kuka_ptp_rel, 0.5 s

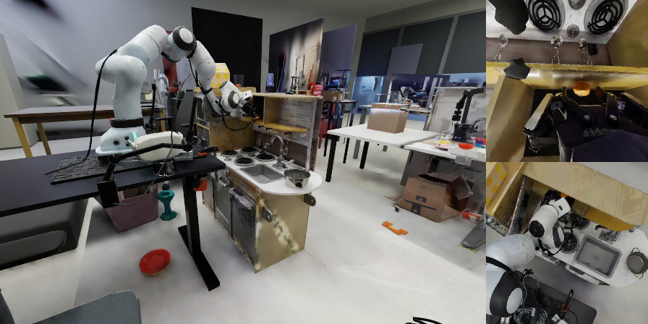R joints 30 53 -25 -103 -12 204 31, 788 151 262, 77 7 -64, -10 100 -1, 70. Camera -20 -1099 480, 45 82 -34, 88 -48 0

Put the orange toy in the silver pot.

PTP_REL {A1 0.17, A2 0.10, A3 -0.19, A4 0.02, A5 -0.14, A6 0.04, A7 0.30}
GRIP(69.1)
